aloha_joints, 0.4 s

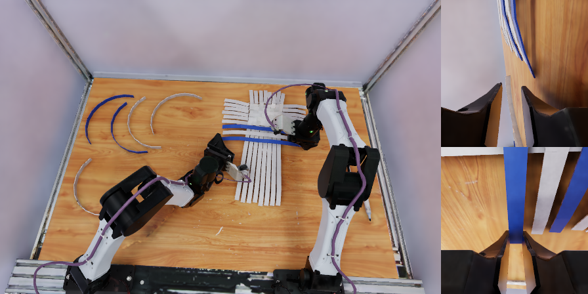R joints -3 136 114 -73 -7 -87, 436 -341 27, -7 14 -99, 99 -10 -9, 14. L joints -46 135 63 58 -20 83, 449 -32 35, 87 -42 -25, -24 8 -97, 24. Camera 49 -48 855, 41 1 -91, 2 -100 0
[-0.809, 2.357, 1.101, 1.005, -0.342, 1.453, 0.27, -0.058, 2.370, 1.994, -1.271, -0.131, -1.522, 0.16]

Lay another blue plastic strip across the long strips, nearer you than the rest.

[-0.786, 2.060, 0.961, 0.740, -0.384, 1.178, 0.28, -0.053, 2.374, 2.004, -1.269, -0.135, -1.519, 0.00]
